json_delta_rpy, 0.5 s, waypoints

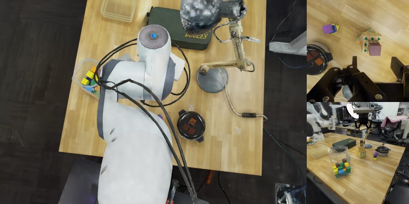R 561 78 248, 0 -1 -100, 77 64 0, 60. Camera 311 3 1109, 19 6 -98, 31 -95 0

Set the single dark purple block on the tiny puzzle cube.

{"arm": {"position": {"x": -0.8, "y": 1.4, "z": 0.8}, "rotation": {"roll": 0.7, "pitch": 0.7, "yaw": 0.5}}}
